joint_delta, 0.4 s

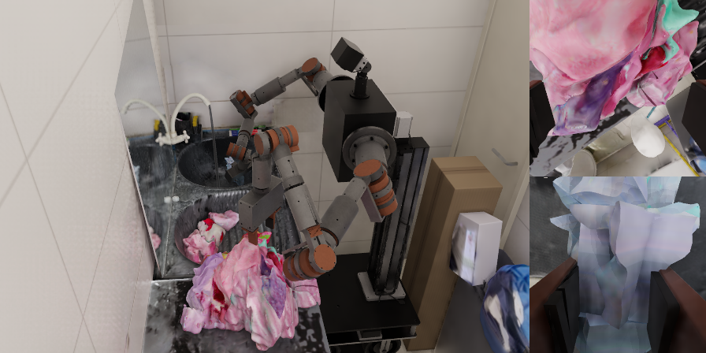R joints -38 70 14 -86 36 120 126, 391 -352 -158, 14 -62 -78, -85 -48 23, 28. L joints -155 -29 116 -120 -102 130 -28, 360 524 249, 0 -1 -100, -65 -76 0, 72. Camera 454 1498 1103, -9 -82 -56, -99 10 0

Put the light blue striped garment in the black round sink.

R499502500501500498498472 L506503497498502498503500
